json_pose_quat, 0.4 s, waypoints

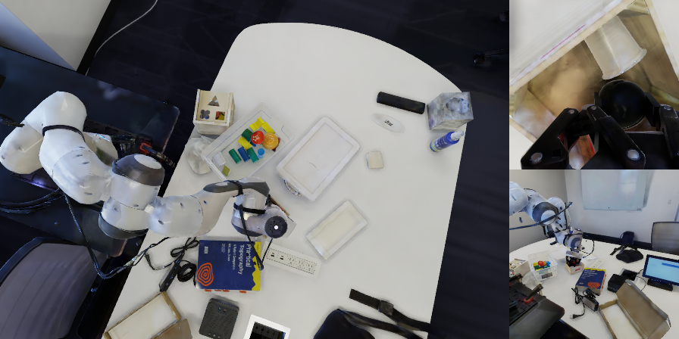R 641 45 31, -11 21 -97, -46 85 24, 49. Camera 630 -79 1423, -6 18 -98, 95 33 0
{"arm": {"position": [0.641, 0.045, 0.031], "rotation": [0.028, 0.244, -0.962, -0.118], "gripper": 0.049}}

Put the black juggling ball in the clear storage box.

{"arm": {"position": [0.626, 0.045, 0.045], "rotation": [0.031, 0.243, -0.962, -0.118], "gripper": 0.009}}
